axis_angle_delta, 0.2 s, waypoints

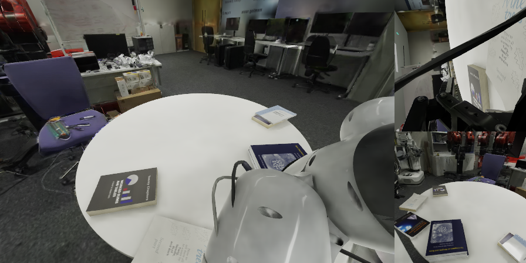R 344 488 97, 74 -63 -22, -10 21 -97, 87. Camera 228 464 562, 63 -50 -60, -64 -77 -3

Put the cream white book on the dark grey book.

position: -0.8 -0.9 -5.8; rotation: -0.60 0.53 -0.60 3.9; gripper: 8.7
